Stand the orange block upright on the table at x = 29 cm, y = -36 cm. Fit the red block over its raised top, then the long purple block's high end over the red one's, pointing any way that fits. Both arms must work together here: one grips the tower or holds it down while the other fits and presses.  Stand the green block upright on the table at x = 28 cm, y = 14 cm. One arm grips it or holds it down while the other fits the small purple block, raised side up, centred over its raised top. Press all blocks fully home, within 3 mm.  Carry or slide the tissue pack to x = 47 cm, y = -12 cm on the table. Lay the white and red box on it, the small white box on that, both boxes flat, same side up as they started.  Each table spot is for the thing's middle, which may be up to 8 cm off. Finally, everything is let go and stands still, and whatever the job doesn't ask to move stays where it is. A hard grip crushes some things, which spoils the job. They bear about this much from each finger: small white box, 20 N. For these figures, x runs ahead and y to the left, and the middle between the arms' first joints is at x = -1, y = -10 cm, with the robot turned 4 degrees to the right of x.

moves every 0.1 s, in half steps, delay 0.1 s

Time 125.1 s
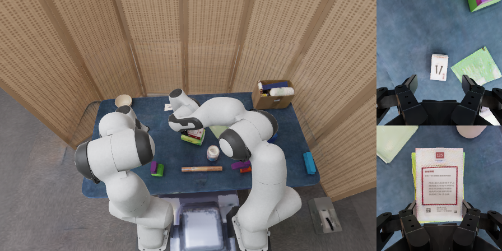C559 R499780411518598494465500406064e552656335 L425780391500600500459500409070e449637311

hold
hold
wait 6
R501500497501498502521 L501522502500506500500
R499502496501498502521 L501544502500512500500
R499502496500498500521 L501564502500512500500
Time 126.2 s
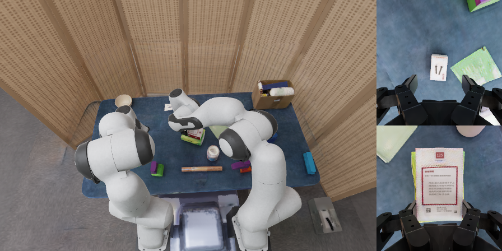C559 R499780411517598493465500406067e552656336 L425781390500600499457499410070e450637312

R500502496500498500515 L500578506503512501500
R501486497 L499584509503508503500
R502472499 L496582508501506504500
R501454502 L495570508
R499436503 L493558511
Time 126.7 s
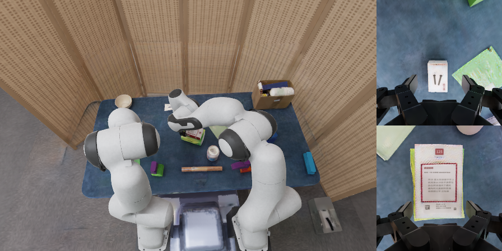C559 R497780411517598494465500406085e552656335 L426791389501600499450499413070e452641321

R503412497 L495542515
R508392493 L495534515
R560400472 L497524514
R610416451 L496520512504496500500
R659438433 L496516512504496500500
